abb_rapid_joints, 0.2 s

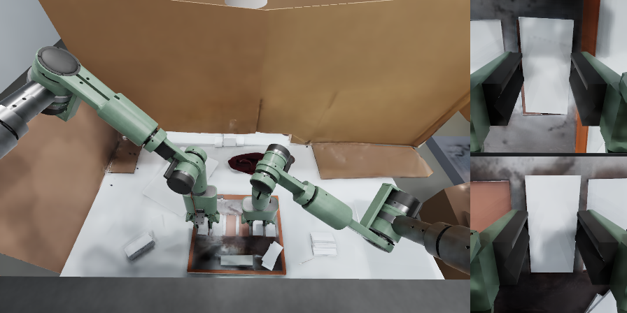R joints 134 -98 -129 -84 22 112 63, 407 -80 35, 13 -6 -99, -3 -100 5, 34. L joints 1 86 32 -96 -90 48 77, 401 106 33, -11 3 -99, 3 100 3, 34. Torso joints 650. Base. Head 0 52. Camera 106 -1 783, 62 0 -78, 1 -100 0
T_ROB_R: MoveAbsJ [134.4,-98.2,-129.1,-84.2,21.6,112.0,63.4], vmax, fine, tool0;
T_ROB_R: g_MoveTo 33.6;
T_ROB_L: MoveAbsJ [0.9,86.5,32.1,-95.7,-90.0,47.8,77.2], vmax, fine, tool0;
T_ROB_L: g_MoveTo 33.7;
Set_torso [650.3];
Set_base [0.0,0.0,0.0];
Set_head [0.0,51.5];

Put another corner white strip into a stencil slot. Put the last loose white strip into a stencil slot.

T_ROB_R: MoveAbsJ [134.4,-98.6,-129.2,-83.8,21.5,111.9,63.4], vmax, fine, tool0;
T_ROB_R: g_MoveTo 32.4;
T_ROB_L: MoveAbsJ [0.9,86.8,32.1,-95.0,-90.4,47.8,77.4], vmax, fine, tool0;
T_ROB_L: g_MoveTo 32.0;
Set_head [0.0,51.4];
